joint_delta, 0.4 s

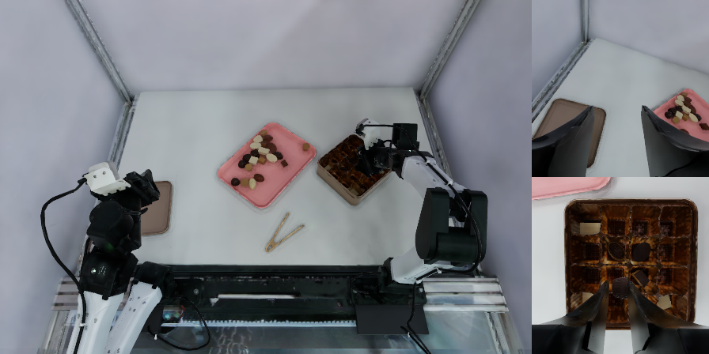R joints -5 88 52 -16 -32 -34, 366 -268 102, 56 48 -67, 65 -76 0, 17. L joints -13 17 37 -23 -26 -13, 214 327 303, 97 23 -6, 23 -95 21, 53. Camera -171 -3 957, 50 3 -87, 0 -100 -3

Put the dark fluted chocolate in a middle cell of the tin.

R511544444593511512483 L500500500500500500501
